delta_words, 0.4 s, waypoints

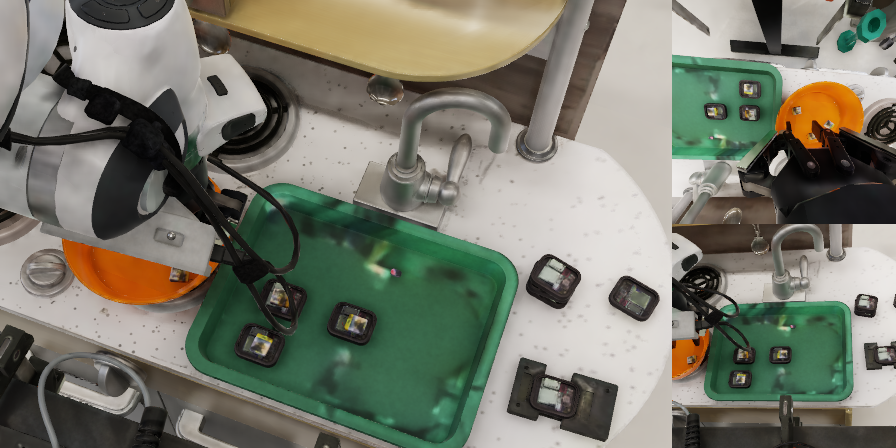R -147 885 467, -2 100 0, -97 -2 26, 41. Camera 954, 0 88 48, 100 0 0

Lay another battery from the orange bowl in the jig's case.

R right 2 up 2 near 1 cw 1 tipright 1 open 1
